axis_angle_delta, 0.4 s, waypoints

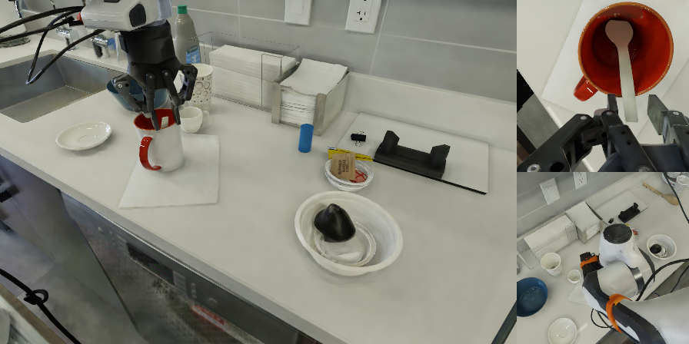R 408 -24 127, 0 2 -100, 89 -46 -1, 36. Camera 84 -421 396, 66 41 -63, 52 -85 0

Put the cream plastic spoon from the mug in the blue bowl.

position: -0.5 -0.3 -0.2; rotation: -0.95 -0.05 0.30 1.1; gripper: 0.0
